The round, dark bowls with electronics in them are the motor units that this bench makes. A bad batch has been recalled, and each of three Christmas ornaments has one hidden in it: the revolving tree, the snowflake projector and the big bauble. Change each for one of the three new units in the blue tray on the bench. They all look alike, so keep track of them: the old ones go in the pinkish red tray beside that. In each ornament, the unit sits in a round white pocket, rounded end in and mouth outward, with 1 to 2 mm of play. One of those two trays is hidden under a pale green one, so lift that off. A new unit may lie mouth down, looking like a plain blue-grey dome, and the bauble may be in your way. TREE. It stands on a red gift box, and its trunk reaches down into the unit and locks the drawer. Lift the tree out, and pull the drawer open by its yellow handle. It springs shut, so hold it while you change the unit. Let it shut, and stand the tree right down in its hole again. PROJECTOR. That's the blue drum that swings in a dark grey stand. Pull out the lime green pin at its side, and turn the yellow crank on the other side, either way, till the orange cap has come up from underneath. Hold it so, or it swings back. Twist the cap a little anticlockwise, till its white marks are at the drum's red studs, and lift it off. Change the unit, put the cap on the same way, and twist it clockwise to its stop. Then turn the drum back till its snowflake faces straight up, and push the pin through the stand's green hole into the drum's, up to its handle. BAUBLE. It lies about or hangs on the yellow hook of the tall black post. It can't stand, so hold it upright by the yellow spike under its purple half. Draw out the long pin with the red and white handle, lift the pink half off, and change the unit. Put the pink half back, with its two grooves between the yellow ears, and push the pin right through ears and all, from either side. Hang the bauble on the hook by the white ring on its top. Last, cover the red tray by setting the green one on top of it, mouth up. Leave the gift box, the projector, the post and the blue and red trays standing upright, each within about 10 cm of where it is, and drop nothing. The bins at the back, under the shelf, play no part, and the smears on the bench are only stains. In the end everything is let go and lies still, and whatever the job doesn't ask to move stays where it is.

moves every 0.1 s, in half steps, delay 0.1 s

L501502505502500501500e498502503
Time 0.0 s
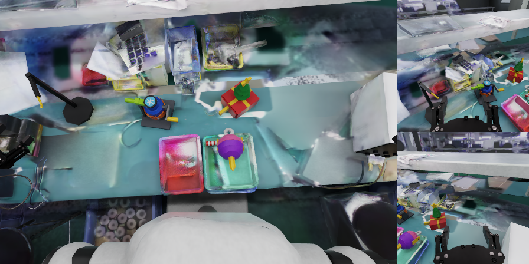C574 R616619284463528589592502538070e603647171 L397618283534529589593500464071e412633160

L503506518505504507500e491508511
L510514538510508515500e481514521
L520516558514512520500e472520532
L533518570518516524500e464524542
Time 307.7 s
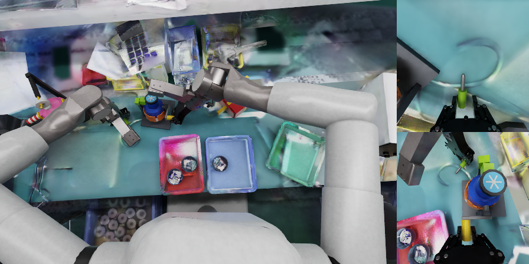C574 R474693316448585492514518597018e576608288 L419715321492599512424501436030e386609253

R501480510
R501482510
R500484512
R501482514
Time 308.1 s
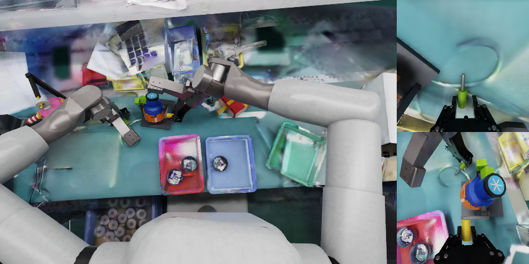C574 R474690317448585491514518597018e576606288 L419715321492599512424501436030e386609253

R501484514
R502484517
R502484520
R502484520
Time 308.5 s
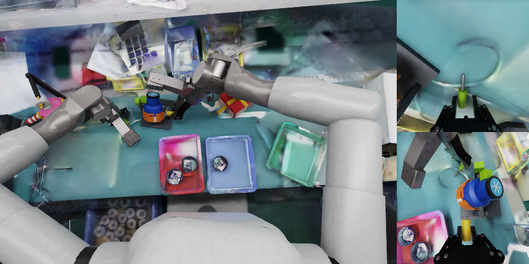C574 R474688318448585491513519597018e575605288 L419715321492599512424501436030e386609253

R503486523
R504486525
R502488524
R503490527
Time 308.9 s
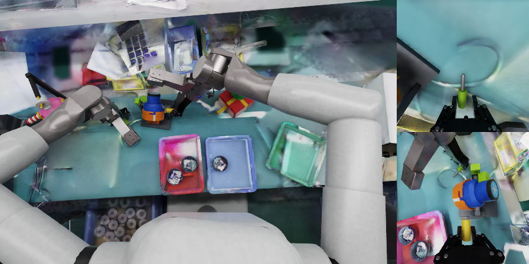C574 R474686320448585490513519597018e574604288 L419715321492599512424501436030e386609253

R504490530
R504492530
R504494533
R503496534
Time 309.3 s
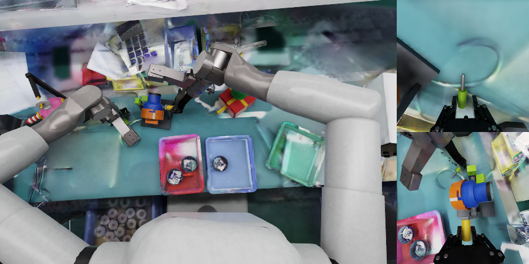C574 R475685323448585489513520597018e573604288 L419715321492599512424501436030e386609253

R504498533
R504502530
R503504527
R503506523
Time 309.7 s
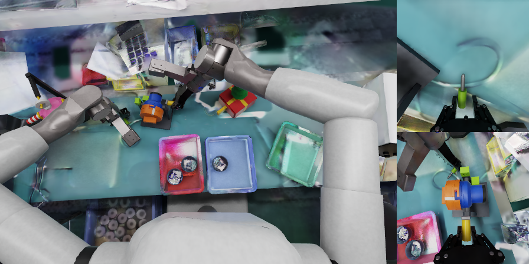C574 R475685327448585490513519597018e572603289 L419715321492599512424501436030e386609253

R502506520
R502508517
R502508517
R501508514
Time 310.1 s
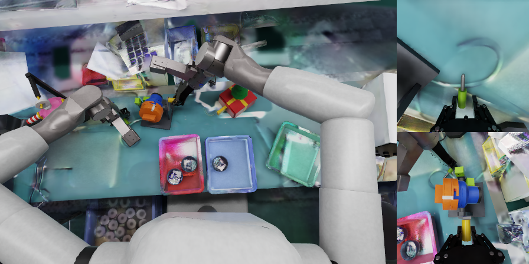C574 R476685330448585491514519597018e570604289 L419715321492599512424501436030e386609253

R500508512e493516500
R500508512e495516501
R499508509
R500508507
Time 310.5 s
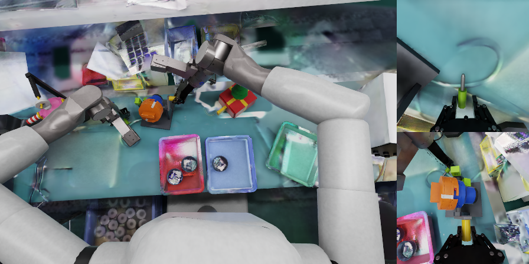C574 R476687332448585491514518597018e570606289 L419715321492599512424501436030e386609253

R500506507
R500506507
R500506504
R500506504
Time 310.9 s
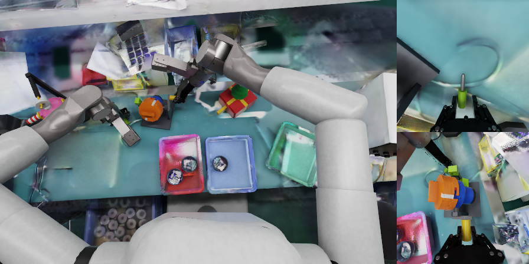C574 R476687333448585491514518597018e569606289 L419715321492599512424501436030e386609253

R499506506
R499508506
R499508506
R500508504
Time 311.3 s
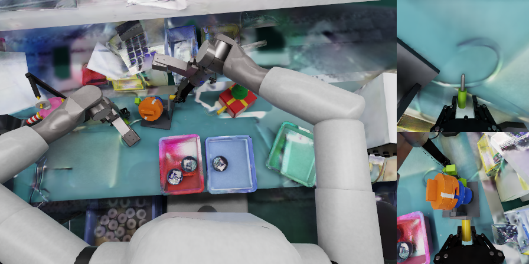C574 R476688334448585492514518597018e568607289 L419715321492599512424501436030e386609253

R500508504
R500506504
R499504502
Re498512499
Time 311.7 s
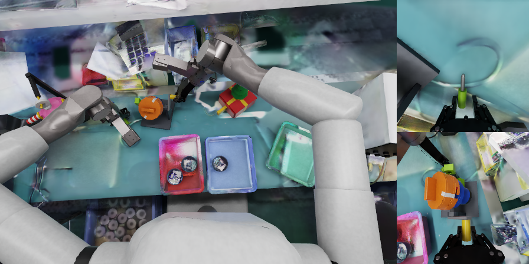C574 R477689335448585492514518597018e568608289 L419715321492599512424501436030e386609253

Re498512499
hold
hold
hold
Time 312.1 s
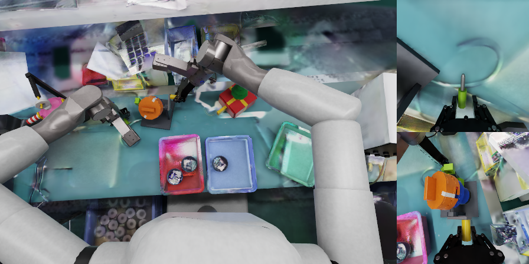C574 R477689335449585492514518597018e568609289 L419715321492599512424501436030e386609252

L500476500
L500450500
L511416504503494488500
L522396501504488477500
L530396501506486469506
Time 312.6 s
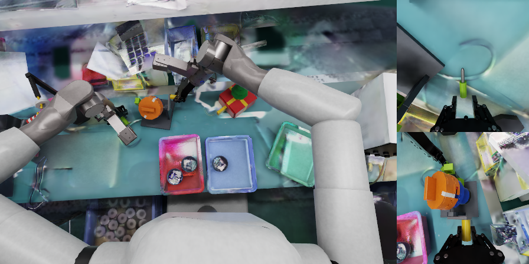C574 R477689335449585492514518597018e568609289 L420704320497599510426505433030e384607248

L539406497506486466506
L541418494506484466500
L545426494506484466500
L549434491506484466500
